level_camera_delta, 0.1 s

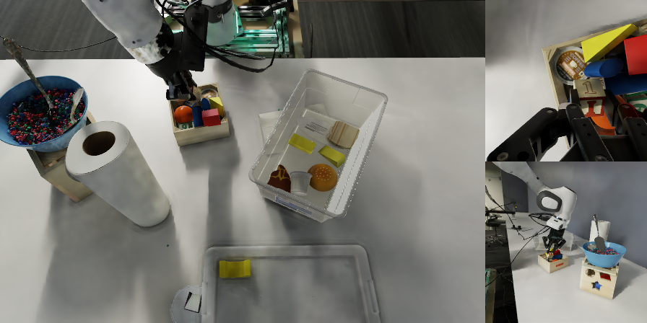R -133 573 505, 24 96 17, -2 18 -98, 30. Camera 670, -1 88 48, 100 1 0

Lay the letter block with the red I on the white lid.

R490462504500501501471
